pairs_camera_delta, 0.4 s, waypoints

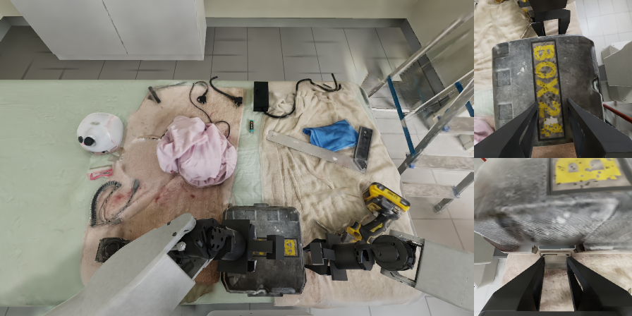R 179 264 612, -68 33 66, 2 -88 47, 34. L 34 212 542, 47 40 78, -8 91 -41, 46. Camera 678, 1 -46 -89

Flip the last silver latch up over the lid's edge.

R: position x=+5 y=-1 z=-2 rotation rx=+0.0 ry=+7.2 rz=-3.6 grip=-4 | L: position x=-16 y=+12 z=+22 rotation rx=-0.6 ry=-4.0 rz=+0.1 grip=-1
